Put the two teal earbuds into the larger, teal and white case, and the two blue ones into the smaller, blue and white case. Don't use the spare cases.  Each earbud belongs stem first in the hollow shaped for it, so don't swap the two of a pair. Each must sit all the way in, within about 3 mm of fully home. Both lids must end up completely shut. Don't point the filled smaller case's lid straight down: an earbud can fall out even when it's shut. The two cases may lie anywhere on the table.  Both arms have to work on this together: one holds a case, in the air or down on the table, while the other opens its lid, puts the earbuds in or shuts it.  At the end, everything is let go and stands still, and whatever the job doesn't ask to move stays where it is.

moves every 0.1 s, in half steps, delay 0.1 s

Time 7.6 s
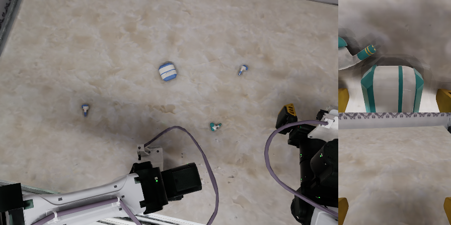C576 R581675296524538590597500474093 L486698250500600501600500509080

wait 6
L498500502500500502495
L498500500500500502495
L496500501500500502490
L496500501500500502490
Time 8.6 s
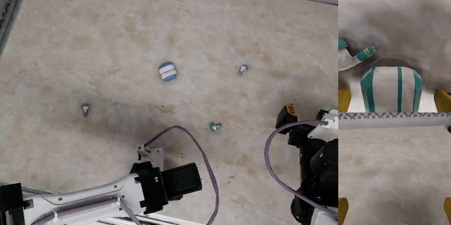C576 R581675296524538590597500474093 L486698250500600502600500509074

L498500498500500502490
L497500497498500502490
L497502497498500502490
L497502495497500503490
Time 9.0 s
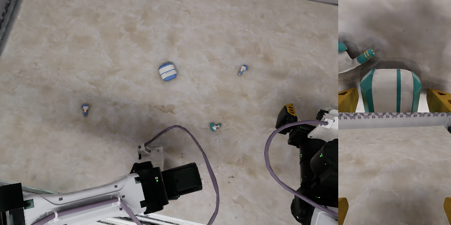C576 R581675296524538590597500474093 L486698251500600503600500509060

L495502495497500503490
L495500495496500501490
L494502493497500503490
L494502493497500503490
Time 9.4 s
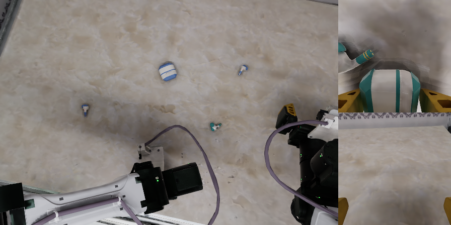C576 R581675296524538590597500474093 L486698251500600503600500509046

L494502493496500501490
L494500493496500501490
L494502493497500503495
L494502493497500503495
